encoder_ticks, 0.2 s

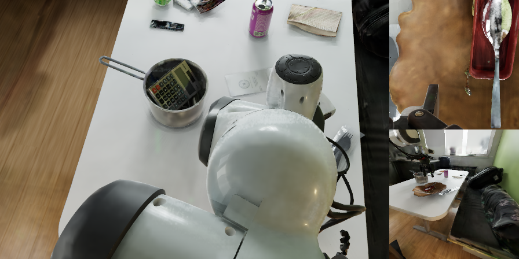R joints -7 13 12 -129 -13 147 0, 557 31 150, 7 -9 -99, -24 97 -10, 88. Camera 133 -4 959, 42 26 -87, 53 -85 1
1963,2202,2183,581,1895,3720,2049,88

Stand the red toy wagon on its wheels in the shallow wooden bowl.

1944,2185,2201,566,1933,3710,2007,88
